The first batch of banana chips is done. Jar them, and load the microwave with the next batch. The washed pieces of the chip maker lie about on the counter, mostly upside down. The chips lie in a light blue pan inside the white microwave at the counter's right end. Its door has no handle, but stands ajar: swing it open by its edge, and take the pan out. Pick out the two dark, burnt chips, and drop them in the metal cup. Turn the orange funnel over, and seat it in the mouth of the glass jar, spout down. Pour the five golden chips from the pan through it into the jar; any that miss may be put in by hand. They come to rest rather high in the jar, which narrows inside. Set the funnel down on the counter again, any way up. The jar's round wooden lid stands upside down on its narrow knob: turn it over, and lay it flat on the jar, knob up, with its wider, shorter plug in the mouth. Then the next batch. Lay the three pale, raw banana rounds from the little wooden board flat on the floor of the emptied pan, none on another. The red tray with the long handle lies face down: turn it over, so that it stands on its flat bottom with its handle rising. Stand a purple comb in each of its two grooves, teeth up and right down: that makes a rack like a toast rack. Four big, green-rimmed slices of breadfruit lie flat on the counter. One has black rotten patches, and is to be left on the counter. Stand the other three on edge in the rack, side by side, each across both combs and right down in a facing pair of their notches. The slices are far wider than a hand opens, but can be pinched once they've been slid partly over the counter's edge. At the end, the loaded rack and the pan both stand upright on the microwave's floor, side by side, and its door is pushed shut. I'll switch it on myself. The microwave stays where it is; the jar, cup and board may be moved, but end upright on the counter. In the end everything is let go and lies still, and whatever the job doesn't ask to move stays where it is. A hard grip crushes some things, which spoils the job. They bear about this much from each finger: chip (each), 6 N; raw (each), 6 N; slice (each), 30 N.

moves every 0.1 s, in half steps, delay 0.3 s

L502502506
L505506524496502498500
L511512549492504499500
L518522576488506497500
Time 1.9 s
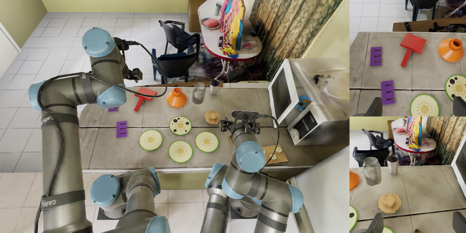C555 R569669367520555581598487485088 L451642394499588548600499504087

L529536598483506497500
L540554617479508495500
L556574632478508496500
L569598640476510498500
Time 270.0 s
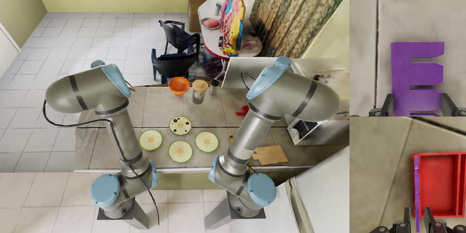C555 R635731440503600502406504466021 L402745443500600500600500509061

L768408502530484456490
L805388475527486446490
L701424474516492461490
L706416448512494459490
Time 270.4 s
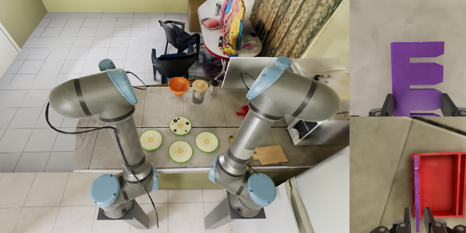C555 R635731440503600502406504466021 L430736445514598513598484515061

L728400417508496450490
L702412424506498457490
L677414410501500457490
L675410387497502455490
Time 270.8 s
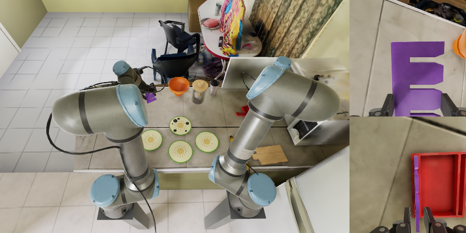C555 R635731440503600502406504466021 L473719439540588526588455517061

L708386348493506446490
L649412371492508459490
L588446414494506475490
L537478459496504488490
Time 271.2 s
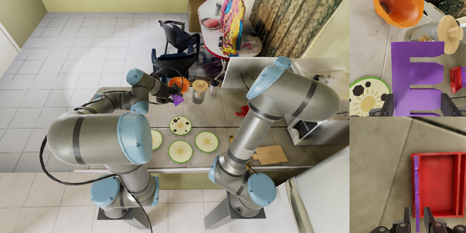C555 R635731440503600502406504466021 L511700419565571527570430516061

L507496490
hold
hold
hold
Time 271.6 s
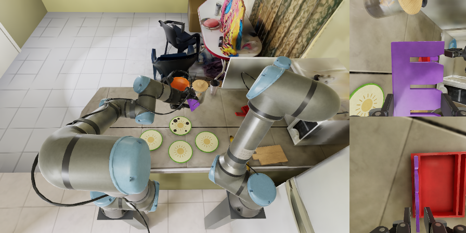C555 R635731440503600502406504466021 L526691405576561522559421517061

R481494501501500502500
R433478506501500512500
R362454511500500524500
R297428506498500538500
R248404492496500545500
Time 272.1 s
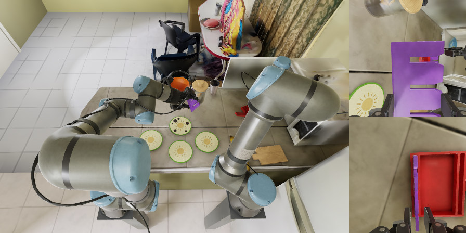C555 R635730441503600502406504466021 L526691405576561521559421517061

R219384466492502550500
R209370441485502551500
R317414454489502533500
R329412443485502531500
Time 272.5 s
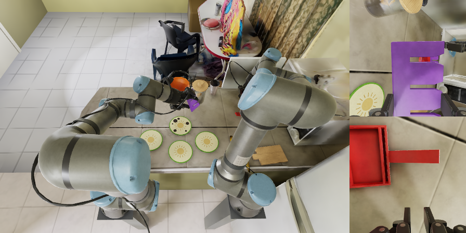C555 R596716440478598500408480466021 L526691405576561521559421517061

R325404424482504533500
R286374398476504539500
R341400413481504528500
R402436442487502517500
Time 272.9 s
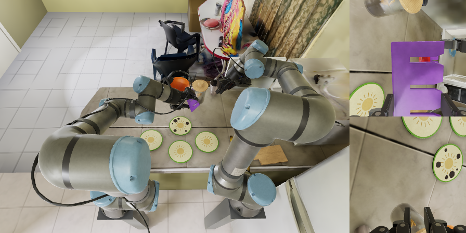C555 R557698430456589492415456470021 L526691405576561521559421517061

R457472474493500507500
R491494494
hold
hold
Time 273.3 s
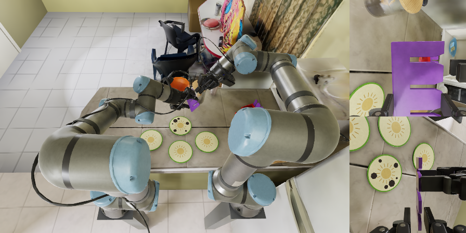C555 R530681416441579484424439478021 L526691405576561521559421517061

hold
R496508501
R492512499
R489514498500500503500
R490512497
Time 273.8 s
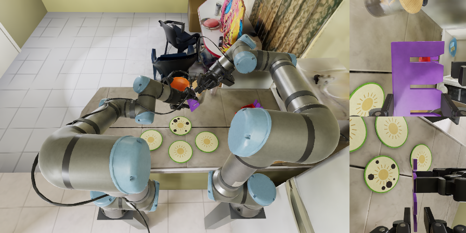C555 R530681416441579483424439478021 L526691405576561521559421517061

R492512499
R492512499
R492510499498502501500
R492510499
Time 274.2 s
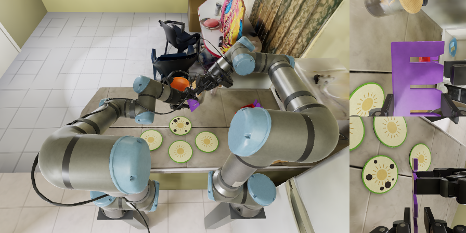C555 R528683415440578483425438478021 L526691405576561521559421517061

R493508497
R494508499
R494506499
R494506499500500503500
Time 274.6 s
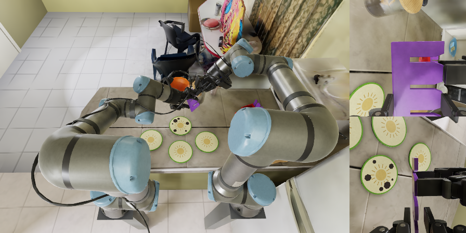C555 R527685415439578483425437479021 L526691405576561521559421517061

R494506499
R496506498
R497506500
R496506498
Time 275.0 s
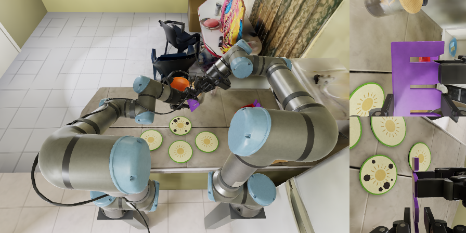C555 R526686415439577483426437479021 L526691405576561521559421517061

R494506499
R494506499
R494506499
R496506498
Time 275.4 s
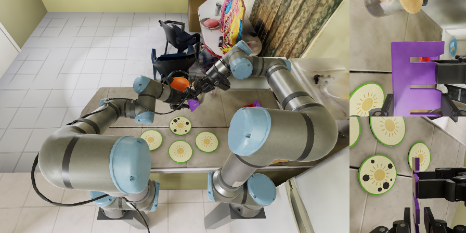C555 R526686415438577483426436479021 L526691405576561521559421517061

R496506498498500501500
R496506498
R497504500
hold
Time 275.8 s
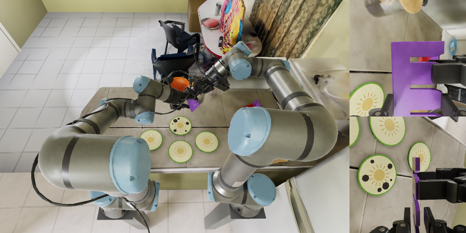C555 R525687415438577483426436479021 L526691405576561521559421517061

hold
hold
R497500500500500500480
R497500500500500500480
R500500500500500500480
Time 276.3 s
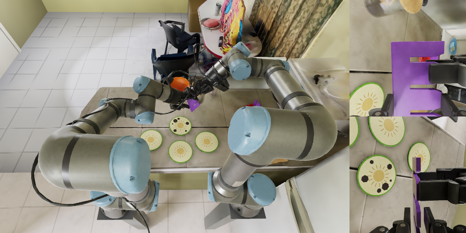C555 R525688415438577483426436480021 L526691405576561521559421517061

R500500500500500500494
R500500500500500500494
R500500500500500500494
L500500500500500500518
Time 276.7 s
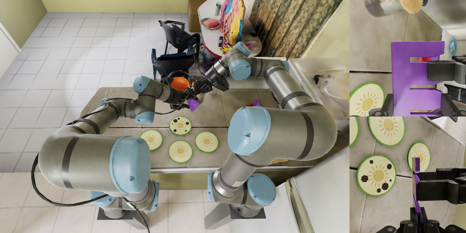C555 R524688415438577483426436479006 L526691405576561521559421517061

L500500500500500500518
L500500500500500500518
L500500500500500500514
hold
hold
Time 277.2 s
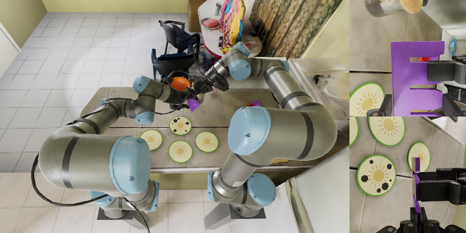C555 R524688415438577483426436479006 L526691405576561521559421517071

hold
L489492498
L465472493
L445454485
L449456485
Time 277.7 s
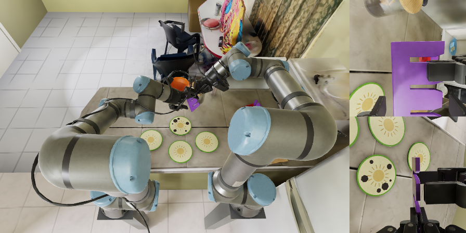C555 R524688415438577483426436479006 L526691405576561521559421517079

L473476490
L493492497
hold
hold
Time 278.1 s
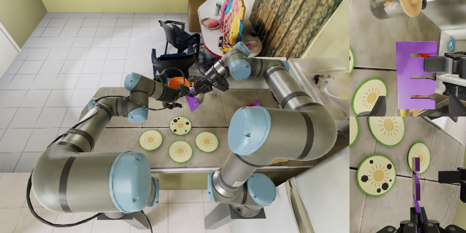C555 R524688415438577483426436479006 L518685403576561521559421517079

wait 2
L483502514498496504500
L435512550494482512500
L359528594485464523500
L276540624475448533500
L204544627468436541500
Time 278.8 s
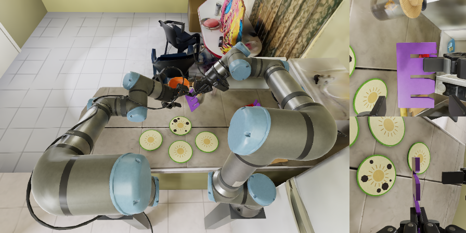C555 R524688415438577483426436479006 L516684404575563522560422518079

L291528576477456526500
L260526550474452529500
L203524522463442531500
L238518516468450528500
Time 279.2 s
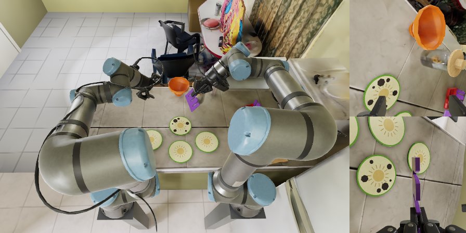C555 R524688415438577483426436479006 L475691425551580532563440549079

L244512477467452526500
L225504439463448527500
L258502445468452523500
L297496424470460517500
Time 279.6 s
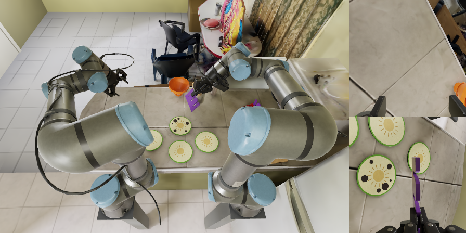C555 R524688415438577483426436479006 L430694429527592528552462576079

L310490408469462515500
L282484386466456517500
L371490420478472511500
L445498465491488504500
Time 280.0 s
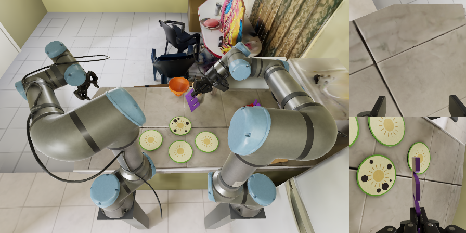C555 R524688415438577483426436479006 L387694417507599513531486594079

L487500492
hold
hold
hold
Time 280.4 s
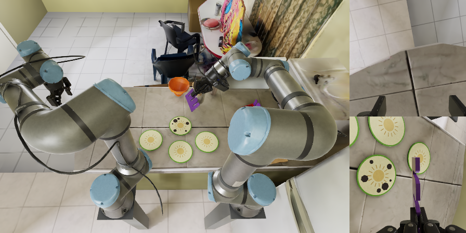C555 R524688415438577483426436479006 L364692405500600501516500599079

hold
R536508509509498491495
R619522525527496469495
R696526539541496448495
R687516533537496449495
R602504518519498472495
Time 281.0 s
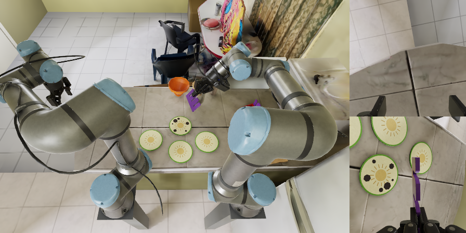C555 R529689416441579485424439477006 L364692405500600500516500599079

R528500505504500492495
hold
hold
hold
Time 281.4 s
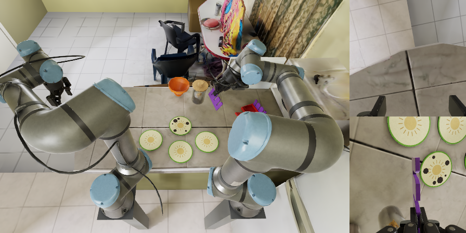C555 R555692421463593500412465466006 L364692405500600500516500599079

hold
R516510508503500498495
R560540528506500491495
R622582550510498480495
R676616560512500472495
